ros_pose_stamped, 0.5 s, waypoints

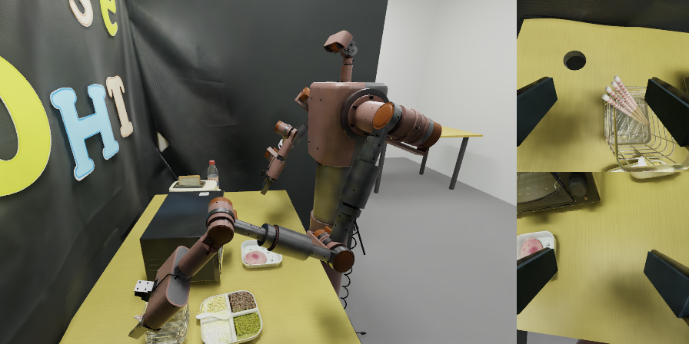R 303 -78 174, 49 16 -86, -6 -98 -21, 78. L 654 532 154, 65 -9 -76, 0 -99 12, 78. Camera 438 981 652, -10 -93 -34, -99 11 0
right_pose: {position: {x: 0.3031, y: -0.0785, z: 0.1738}, orientation: {x: -0.962, y: 0.054, z: -0.250, w: 0.096}}
right_gripper: {position: 0.0779}
left_pose: {position: {x: 0.6544, y: 0.5320, z: 0.1539}, orientation: {x: 0.937, y: 0.022, z: 0.344, w: 0.055}}
left_gripper: {position: 0.0780}

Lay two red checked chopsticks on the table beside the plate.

right_pose: {position: {x: 0.3019, y: -0.0767, z: 0.1735}, orientation: {x: -0.962, y: 0.051, z: -0.249, w: 0.099}}
right_gripper: {position: 0.0778}
left_pose: {position: {x: 0.6413, y: 0.5214, z: 0.1267}, orientation: {x: 0.855, y: 0.145, z: 0.398, w: 0.298}}
